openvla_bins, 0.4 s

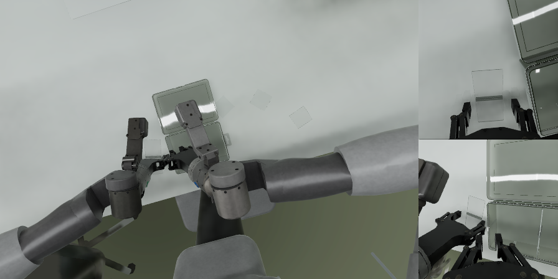R -79 31 656, -44 -20 87, 87 -33 37, 19. L -164 55 758, 1 -20 98, 100 -3 -2, 63. Camera 762, -1 20 -98

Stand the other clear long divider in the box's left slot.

128 128 128 128 128 128 68 128 126 136 128 128 128 221
